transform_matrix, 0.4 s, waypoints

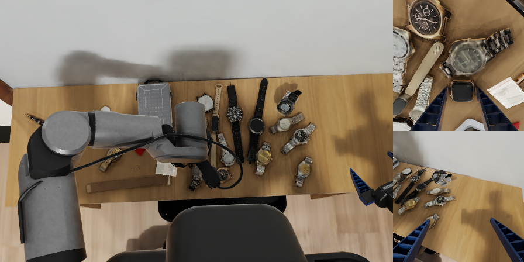R 242 -424 160, 76 28 -59, 35 -94 0, 101. L 315 17 14, 0 0 -100, -57 82 -1, 44. Camera 132 8 1050, 23 -1 -97, -5 -100 0
right matrix: 0.550 0.348 0.759 0.242 0.202 -0.937 0.284 -0.424 0.811 -0.003 -0.586 0.160; gripper: 0.101
left matrix: -0.822 -0.570 0.004 0.315 -0.570 0.822 -0.005 0.017 0.000 -0.006 -1.000 0.014; gripper: 0.044

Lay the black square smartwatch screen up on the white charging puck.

left matrix: -0.826 -0.564 -0.003 0.316 -0.563 0.826 -0.005 0.018 0.005 -0.003 -1.000 0.013; gripper: 0.025
